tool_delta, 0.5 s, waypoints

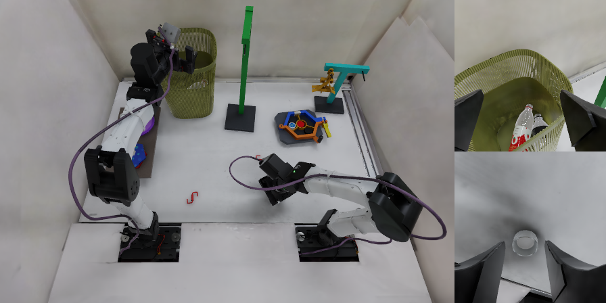R 186 919 334, -15 95 26, 87 0 49, 49. L -145 557 711, 41 -8 91, 91 13 -40, 90. Camera 943, 0 87 50, 100 0 0

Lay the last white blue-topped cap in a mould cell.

R499500501500500500487 L500500500500500500501
